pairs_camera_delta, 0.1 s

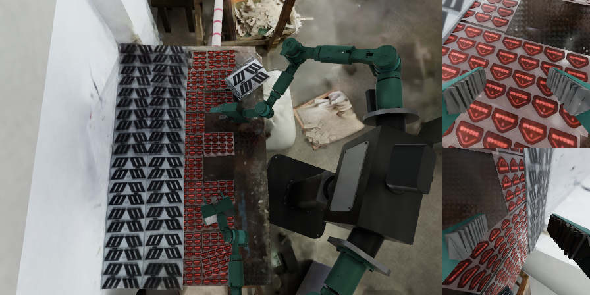R -21 -178 1463, -81 -5 58, -54 -32 -78, 80. L -40 252 1419, -22 -39 89, 94 -34 8, 80. Camera 1471, 0 -21 -98

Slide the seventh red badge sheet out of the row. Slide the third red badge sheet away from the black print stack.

R: position x=-12 y=-55 z=+29 rotation rx=+2.0 ry=-0.3 rz=+5.8 grip=+1 | L: position x=+0 y=+0 z=+0
